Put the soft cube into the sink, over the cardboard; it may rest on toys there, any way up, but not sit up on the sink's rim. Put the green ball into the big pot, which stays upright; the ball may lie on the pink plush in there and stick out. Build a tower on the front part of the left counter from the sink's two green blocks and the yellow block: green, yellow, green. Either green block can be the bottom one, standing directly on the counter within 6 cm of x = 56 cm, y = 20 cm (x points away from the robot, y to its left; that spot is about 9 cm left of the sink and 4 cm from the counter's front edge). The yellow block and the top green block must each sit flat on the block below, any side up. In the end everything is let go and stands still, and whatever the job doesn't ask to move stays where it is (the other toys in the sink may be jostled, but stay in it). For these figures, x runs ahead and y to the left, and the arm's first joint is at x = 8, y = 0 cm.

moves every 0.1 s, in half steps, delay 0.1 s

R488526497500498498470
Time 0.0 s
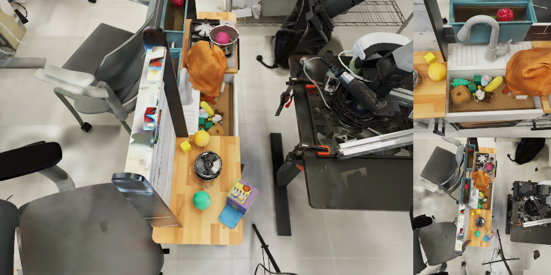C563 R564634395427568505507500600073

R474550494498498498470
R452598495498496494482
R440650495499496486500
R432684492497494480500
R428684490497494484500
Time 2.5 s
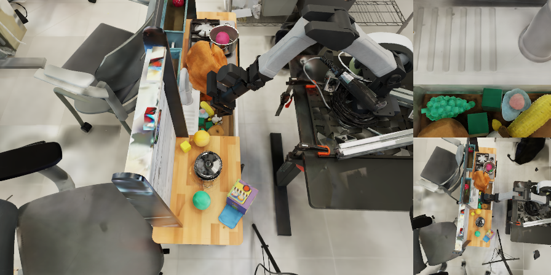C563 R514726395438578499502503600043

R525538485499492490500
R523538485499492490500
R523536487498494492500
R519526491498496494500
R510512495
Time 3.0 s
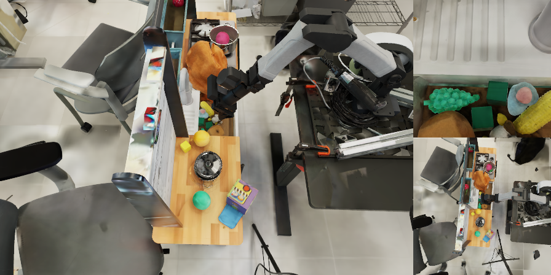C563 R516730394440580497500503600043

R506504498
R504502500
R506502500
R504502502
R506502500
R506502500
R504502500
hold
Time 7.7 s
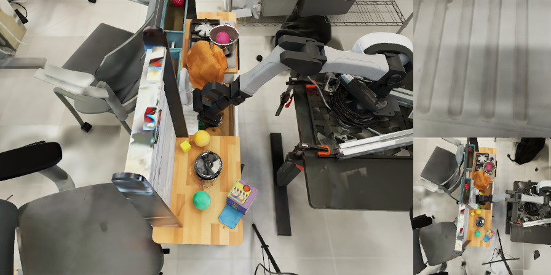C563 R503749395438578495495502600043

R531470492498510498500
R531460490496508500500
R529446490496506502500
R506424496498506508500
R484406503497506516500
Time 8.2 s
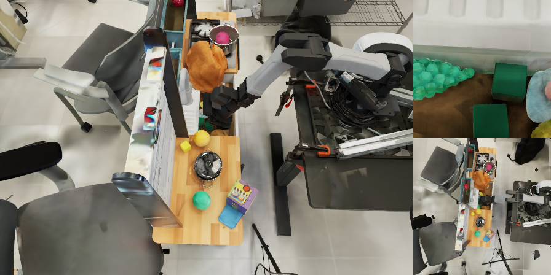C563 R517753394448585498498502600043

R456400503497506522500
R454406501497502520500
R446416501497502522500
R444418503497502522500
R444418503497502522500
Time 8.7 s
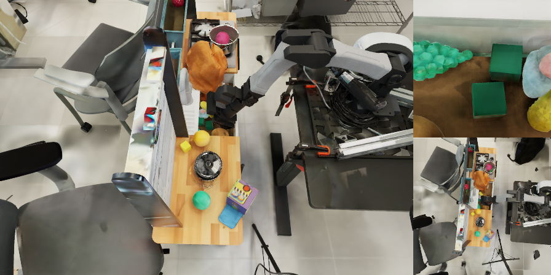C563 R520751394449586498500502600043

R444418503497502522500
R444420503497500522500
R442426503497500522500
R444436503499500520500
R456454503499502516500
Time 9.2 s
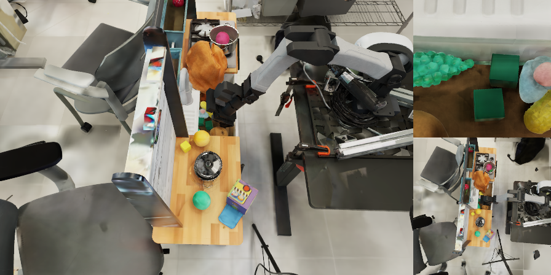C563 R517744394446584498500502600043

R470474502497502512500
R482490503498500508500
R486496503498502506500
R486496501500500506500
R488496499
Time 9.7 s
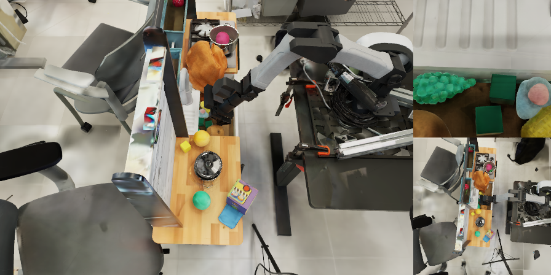C563 R514742393443582498500503600043

R490498499
R494500502
hold
hold
hold
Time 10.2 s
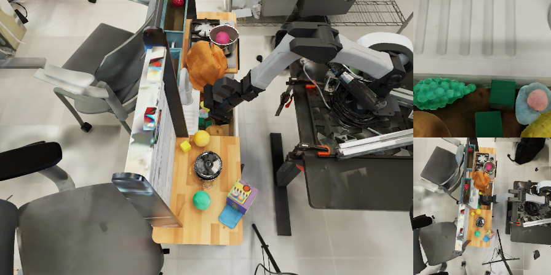C563 R513741393441581498499503600043

hold
hold
R512484501
R528444502
R540426502
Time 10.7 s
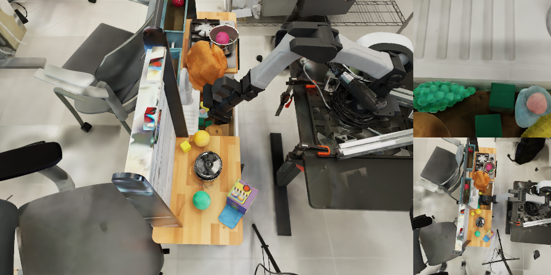C563 R514740394441581498499503600043

R532432500
R516458501
R522496503
R538520506503500488500
R540524506503500486500
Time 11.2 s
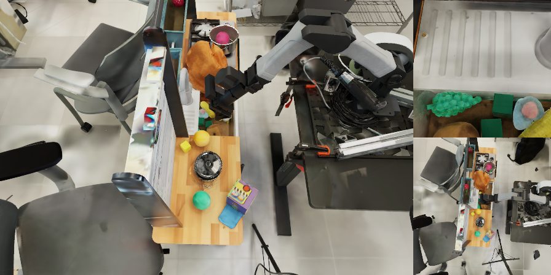C563 R512728392437577495498505600043

R540526506503502486500
R536522508505502488500
R526514508505502490500
R518508509504502494500
R508502508
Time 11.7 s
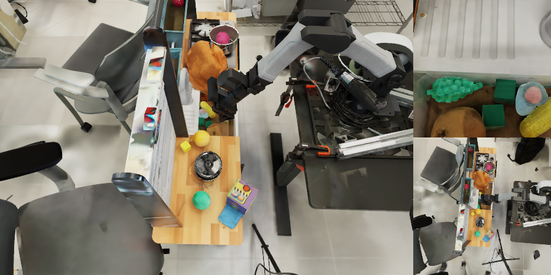C563 R517731392440580495498505600043

R506500506
R502498506
R500498506
R498496504
R498496504
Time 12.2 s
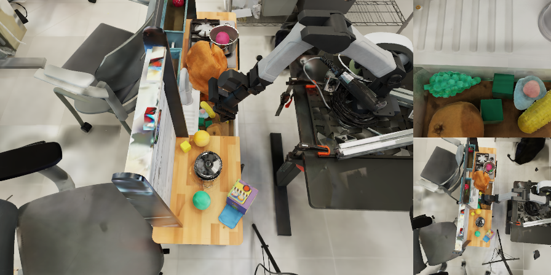C563 R518732393441581496499504600043

R496496502
R498496502
R498496502
R496496502
R496496500
R498496500
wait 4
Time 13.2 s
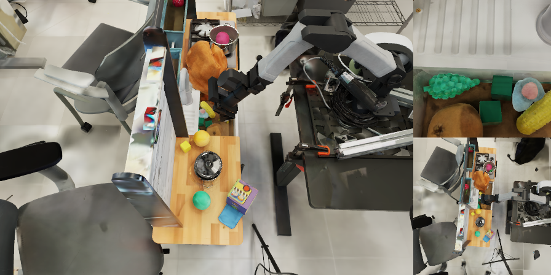C563 R517731393441581496499504600043

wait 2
R484524501502504508500
R468546502503510516500
R442562507504516528500
R423580508504520538500
R419584507502520540500
R413572507500520542500
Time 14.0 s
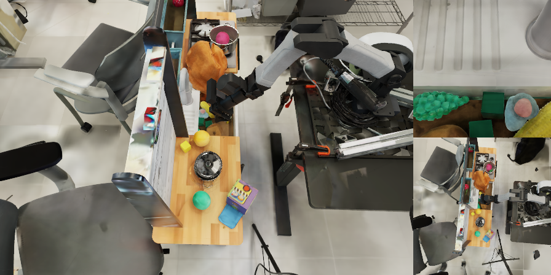C563 R510740396432573504505500600043

R422556501500516536500
R434548496498512530500
R450538491497508522500
R459532488495504516500
R473526484495504512500
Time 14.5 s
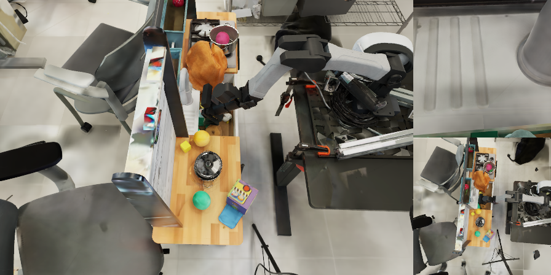C563 R499747398423563509511499599043

R483524483495502510500
R495528484496502506500
R499532482496502504500
R499532482496502504500
R499532482496502504500
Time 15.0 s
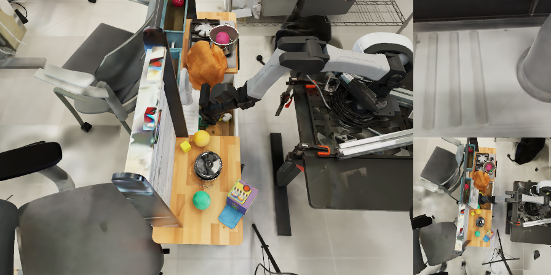C563 R496746398421560510512499599043

R503530482
R505522486
R498506494
R498502496
hold
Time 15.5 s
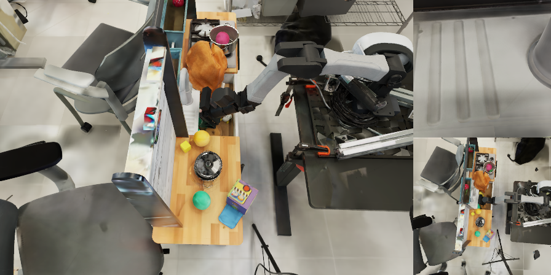C563 R496749396420559510513501599043

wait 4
R504504508
R503506518
R503510522
R503512524
R503518518
R503524518
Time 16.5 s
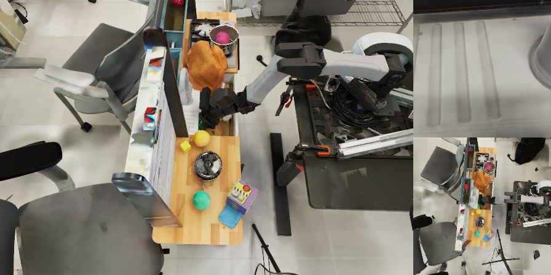C563 R495750396419558510513501599043

R505530518
R509536517500496494500
R517534517498498492500
R523534517499498490500
R525532517499498490500
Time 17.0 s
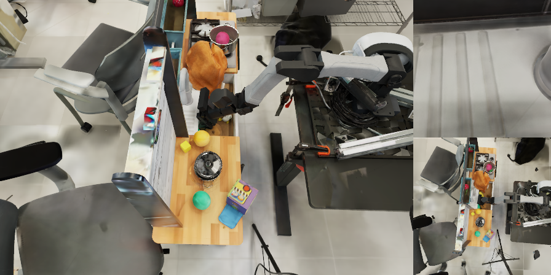C563 R493750397418556510512502599043

R525532517499498490500
R525532517499498490500
R525532517499498490500
R525532515501498490500
R525532515501500490500
R525532515501500490500
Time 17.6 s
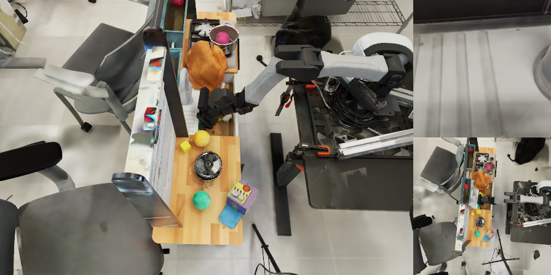C563 R493750397417556508512502599043

R525532515501500490500
R525532515501500490500
R525532515501500490500
R525532515501500490500
R500500500500500500500
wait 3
R501502510
R503502518500502500500
R503502520
R503502524500504500500
R503502524
R503502524
R503502524
R503502524
R503502522
R503502522
R503502522
R503502522
R503502522
R503502522
R503502522
R503502522
R503502522
R493474524502504502500
R481446523502504506500
R497462522502502500500
R511478521502502496500
R521486519502502492500
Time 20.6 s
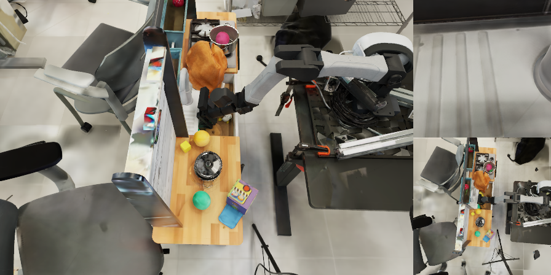C563 R493750397417556508511503599043

R529496516503500488500
R527496512503500486500
R526498508503498486500
R524496507503498486500
R524496507503498486500
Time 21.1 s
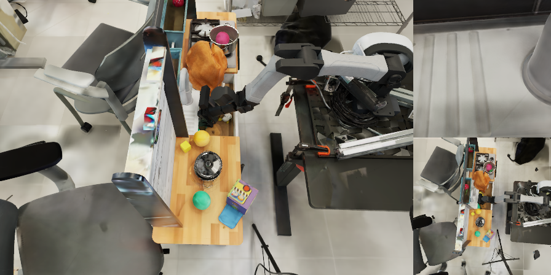C563 R493750398417555508512503599043

R524496507503498486500
R524496507503500486500
R520498505501500488500
R510496501500500492500
R502494498
R494488498
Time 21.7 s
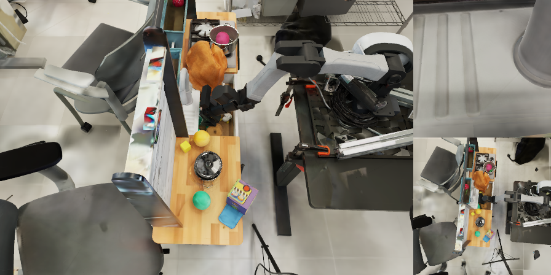C563 R498751399422562509512501599043

R488484497
R486482497502498506500
R486484497502498508500
R486484497502498508500
R486486497500500506500
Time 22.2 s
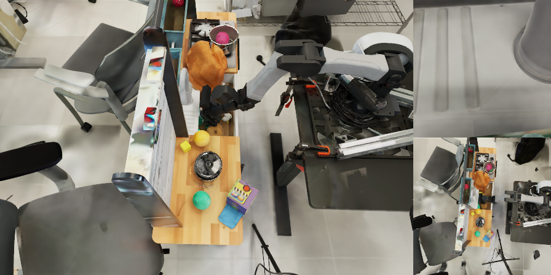C563 R498751400422562509512501599043

R486486497500500508500
R486488499500500506500
R494510498
R502530498500500502500
R500534498
R498538500500500502500
R488530501500500506500
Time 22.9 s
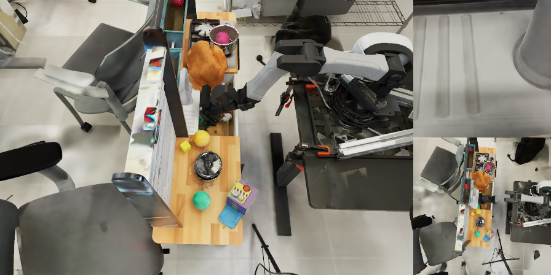C563 R496749400421560509512501599043

R486526501500500508500
R496530500
R504536498
R508542498
R508542498
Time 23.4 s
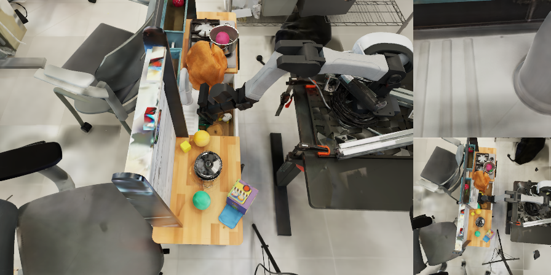C563 R493748400418557509512501599043

R508540496
R510536497
R510524499
R504512500
R502508500
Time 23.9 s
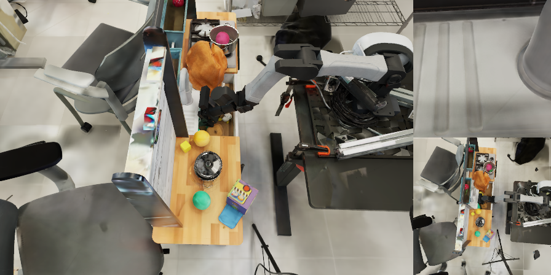C563 R494752400418556509512501599043

R504508498
R506508498
R506506498
R506506500
R508506500
R506506500
R506506498
R506506498
R506506498
R508508500500500496491
R512510501500500494491
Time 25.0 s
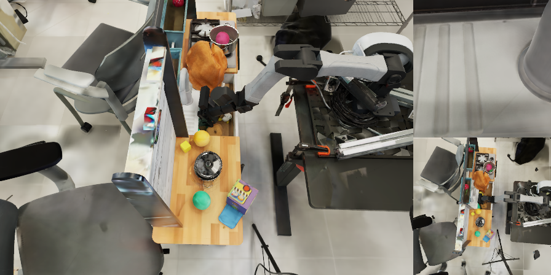C563 R493752400418556509511501599038

R514512501498500494500
R516516501498500492500
R518518499498500492500
R520520499499500490500
R520520499499500490500
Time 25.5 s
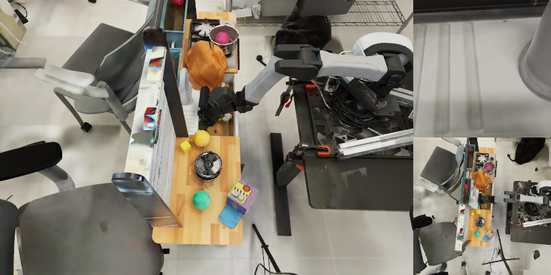C563 R494752400418556509511501599034

R520520499499500490500
R518518499498500492500
R518516499498500492500
R516516501500500492500
R514514501500500494500
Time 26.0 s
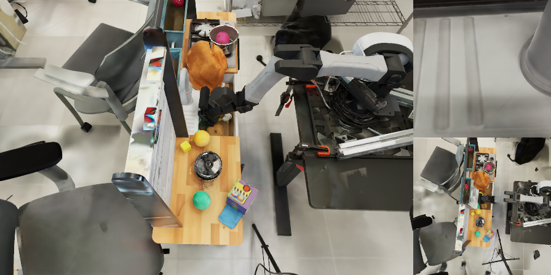C563 R494753399419558508511501599034

R512512501
R510510501
R510508501
R508506500
R506506500
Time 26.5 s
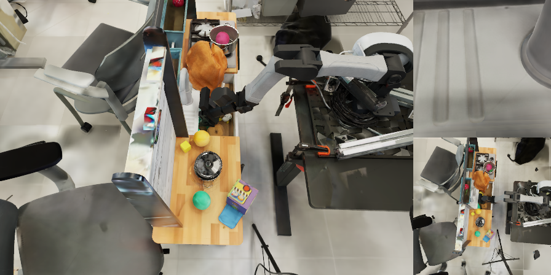C563 R495754399420559508511501599034

R506504500
R504504502
R504504500
R504504500
R504504500
R504504500
R504504500
R504504500
R504504500
R504504500
R504504500500500498493
R504504500500500498493
R504504500500500498487
R502502502500500498487
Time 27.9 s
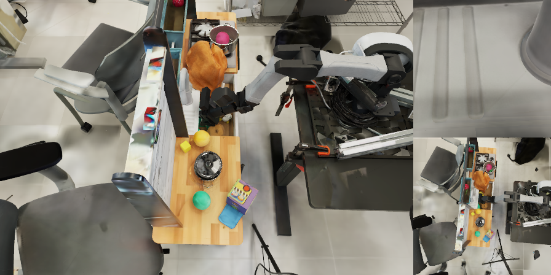C563 R496754399419559508511502599027

R502502502500502498487
R502502502500502498487
R502502502500502498493
R502502500500500498493
R502502500500500498493
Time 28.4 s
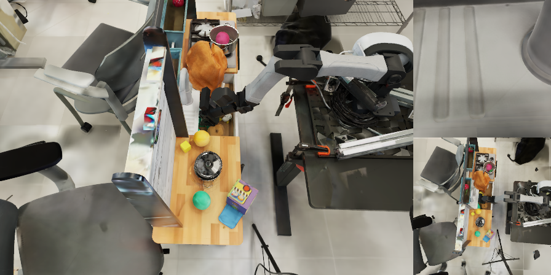C563 R496754399419559508511502599025

hold
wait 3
R490448501500500504490
R476394503501500510490
R486376501501500510490
R478362503501500514490
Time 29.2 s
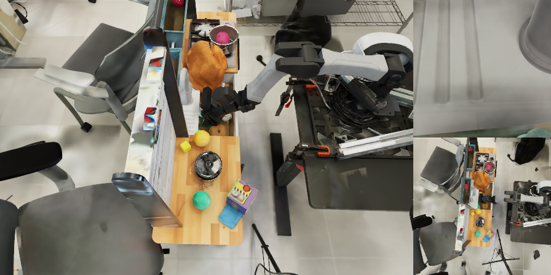C563 R502753399424565507511502599025

R470338502501500524490
R464318502502500530490
R464302498502500536490
R460294494502500540490
R465294488502498542490
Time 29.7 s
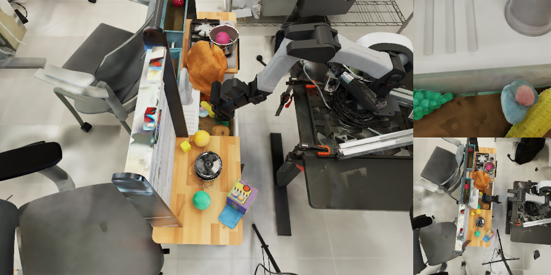C563 R515739398431572507511501599025

R469300482502496542490
R473316446502486542490
R473332406502476542490
R466364360502464540490
R458386331500456542490
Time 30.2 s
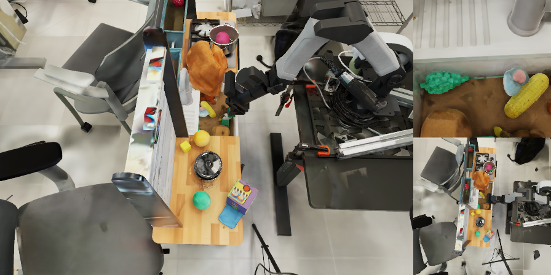C563 R527723388431573502503501600025

R450400327498454542490
R450402327495454544490
R439416350491460546490
R432434368489466545490
R423456409489478545490
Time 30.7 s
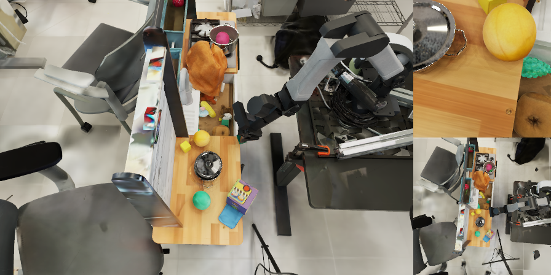C563 R534724362434574485478500598025

R419480439490486541490
R414480459488492539490
R408470461488494541490
R424474466490494535490
R440480472490494529490
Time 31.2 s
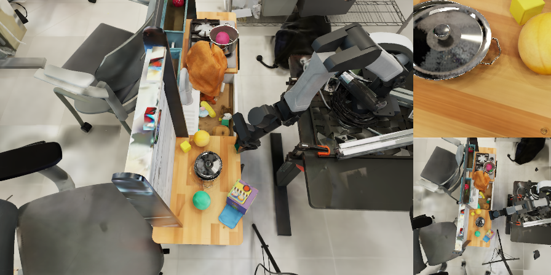C563 R530729356429568480473500596025

R449486475493494524490
R455490477495494522490
R461490480495494518490
R467490480495494516490
R469490482495494516490
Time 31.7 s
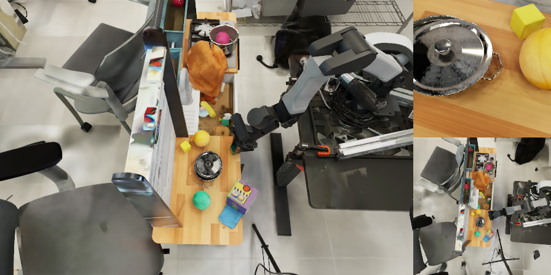C563 R527729355427565479473500596025

R469490482495494516490
R471490482495494514490
R473490482497494514490
R477492485497496512490
R479492485497496510490
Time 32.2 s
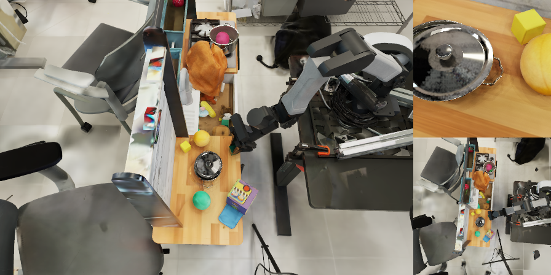C563 R526729355425563478472500596025

R481492487497496510490
R481492487497496510490
R483492487497496510490
R483492487497496510490
R483492487497496510490
R483492487498496508490
R483492487498496508490
R483492487498496508490
R483492487498496508490
R483492487498496508490
R483492487498496508490
R490496497500500504526
R500502508500504500526
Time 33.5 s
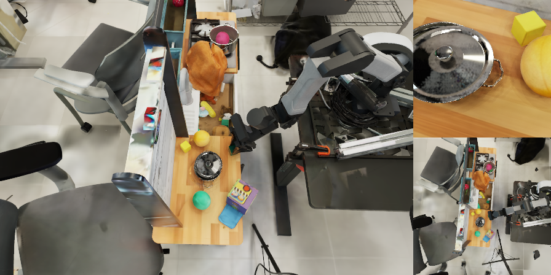C563 R526729355425563478472500596030

R498500508500504500520
R486482499498502506500
R459422488493500518500
R433360480490500531500
R427346478490500535500
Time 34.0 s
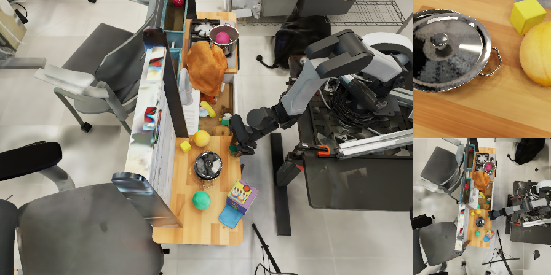C563 R528731356428566480472500596050

R417334475490500541500
R397336482500494540500
R388348493510486533500
R371362507525480523500
R359366516533474520500
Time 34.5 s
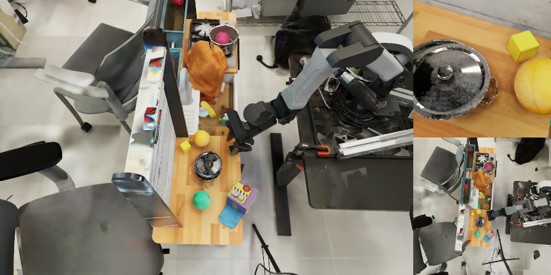C563 R520720355427565479468494594050

R368386528539474514500
R392422536542474506500
R428466534538478498500
R456496531533482492500
R475492523522488495500
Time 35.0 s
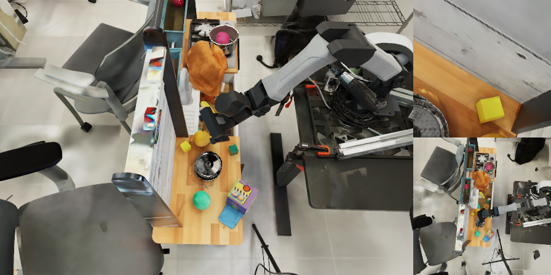C563 R502712360431571483453475585050

R469468512512492507500
R458442506503496518500
R442430501498500526500
R438426498498500528500
R436426498496502528500
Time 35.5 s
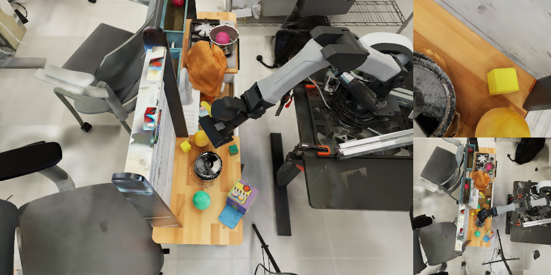C563 R506717362439578485448474581050

R440430499496502528500
R450440497497502524500
R462450498497502520500
R470456494497500516500
R476460495497500514500
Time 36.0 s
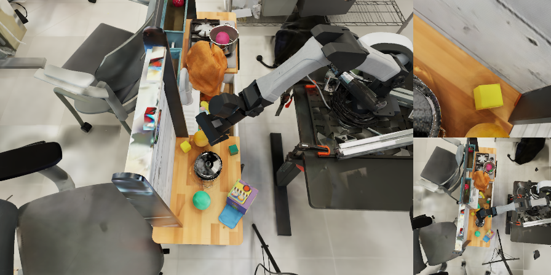C563 R501713363433573485450471582050

R482464495497500510500
R488472495500500508500
R494484498
hold
R506510498
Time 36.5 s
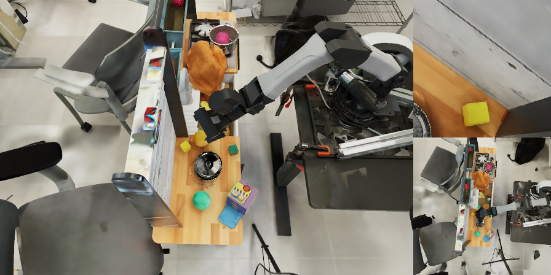C563 R498707362429568484452469582050

R508512498
R508512498
R508512498
R508512498
R508512498
R508512500
R508512500
R508512500
R488524495498500496500
R466534492
R447548485
R451572483498502492500
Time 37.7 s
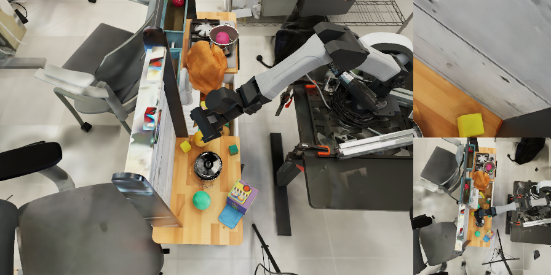C563 R490704360425564484454467582050

R471596488501502484500
R484608493501502480500
R500612498501502480500
R510610501499500482500
R520606503499500482500
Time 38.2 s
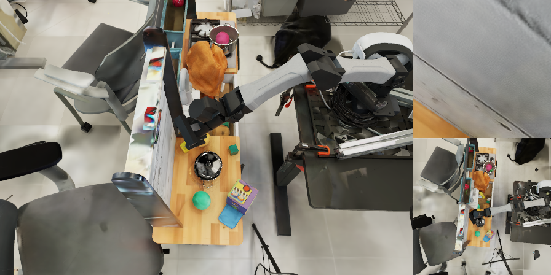C563 R480714358426565484454467582050

R522598503499500486500
R524586503499500488500
R520576503499500490500
R516568503498500492500
R514566503498500494500
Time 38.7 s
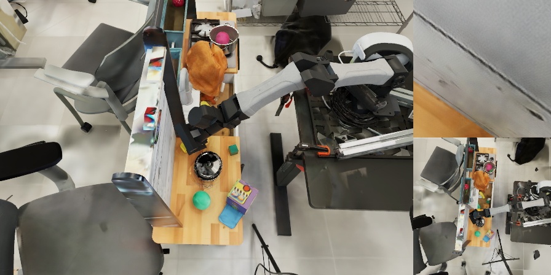C563 R482722359428568484452468582050

R514558503498500494500
R510546503
R508540500
R506538500
R506538500
R506538500
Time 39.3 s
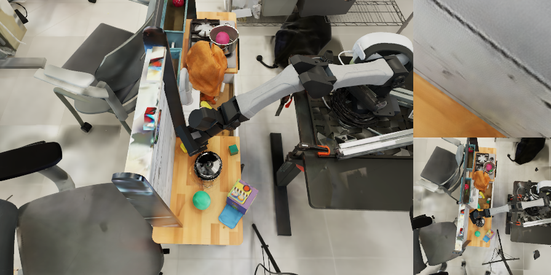C563 R483726359429569484452469582050

R510536503
R508526502
R500508502
R500504502
hold
